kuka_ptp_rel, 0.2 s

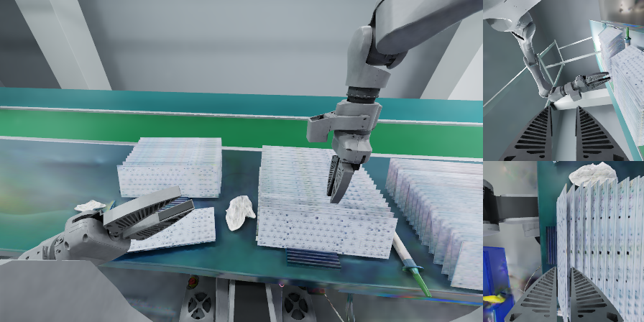R joints 56 -42 -143 -117 63 -50 56, 127 -214 196, -17 2 -98, 98 -12 -17, 24. L joints 139 39 -36 -124 81 -59 58, -11 131 320, 34 -89 30, 33 -18 -93, 45. Base. Camera -235 26 569, 81 0 -59, 0 -100 0

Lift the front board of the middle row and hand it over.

L: GRIP(44.6)
SET_base({forward 8.0, left 0.6, turn_left 0.06})
